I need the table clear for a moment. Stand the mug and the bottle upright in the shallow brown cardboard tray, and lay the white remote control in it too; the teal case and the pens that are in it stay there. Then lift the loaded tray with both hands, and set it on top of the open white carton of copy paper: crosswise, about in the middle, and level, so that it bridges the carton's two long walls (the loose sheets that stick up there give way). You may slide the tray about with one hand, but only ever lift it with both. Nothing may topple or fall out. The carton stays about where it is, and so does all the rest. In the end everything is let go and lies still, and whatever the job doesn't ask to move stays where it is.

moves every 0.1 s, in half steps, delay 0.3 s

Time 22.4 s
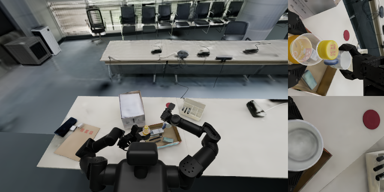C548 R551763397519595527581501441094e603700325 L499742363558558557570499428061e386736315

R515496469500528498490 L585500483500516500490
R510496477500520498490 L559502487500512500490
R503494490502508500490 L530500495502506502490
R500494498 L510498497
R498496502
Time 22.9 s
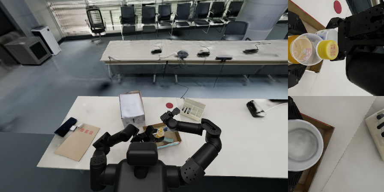C548 R558763385529594517551500414094e603686327 L530743357570558543553499415061e411740329

R500498502
R500496502
R500496502
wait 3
R498518502 L500518500
R498536502 L502538498
R500566496 L501568492
R499586494e480516520 L503584490
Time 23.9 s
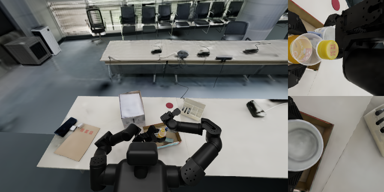C548 R559763384529594517550500413094e603685327 L533743356570558542551500414061e414739331

R499578492e478508520 L501576488
R503554494 L501558486
R504536500 L499538494
R504534496 L499534494
R502520498e491498509 L500518498
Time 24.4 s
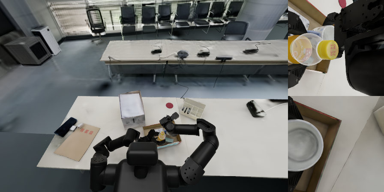C548 R558778384529594518550501413094e599688330 L533759356570558543551501414061e410745323

R502508498e493492507 L500508496
hold
hold
hold
hold
